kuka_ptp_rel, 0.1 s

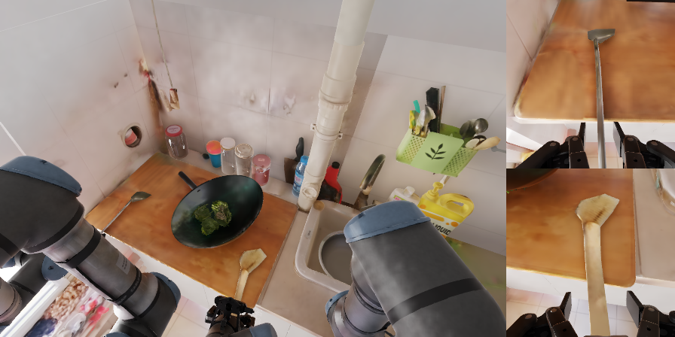R joints 17 -99 -139 -54 55 124, 192 54 28, 64 -12 -76, -19 -98 0, 71. L joints -15 -110 -134 -31 47 96, 414 610 30, 65 -23 -72, -34 -94 0, 37. Camera -84 4 949, 70 3 -71, 7 -100 3

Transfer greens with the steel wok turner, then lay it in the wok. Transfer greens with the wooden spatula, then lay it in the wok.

R: PTP_REL {A1 -0.07, A2 0.08, A3 -0.05, A4 0.16, A5 0.08, A6 -0.12}
R: GRIP(30.2)
L: PTP_REL {A1 -0.02, A2 -0.02, A3 0.04, A4 -0.11, A5 -0.03, A6 0.16}
L: GRIP(0.2)
